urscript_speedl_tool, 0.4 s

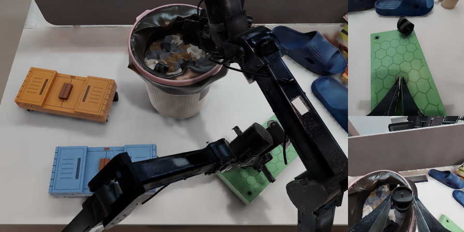R 101 526 515, 2 55 83, 99 13 -11, 35. L 240 800 292, 61 72 33, 47 1 -88, 0. Camera 855, -2 89 45, 100 2 0

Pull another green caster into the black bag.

speedl(in_tool([-0.042, -0.091, 0.034, 0.09, 0.03, -0.26]), a=5) # right
rq_move(39) # right
speedl(in_tool([0.000, 0.000, 0.000, 0.00, 0.00, 0.00]), a=5) # left
rq_move(255) # left
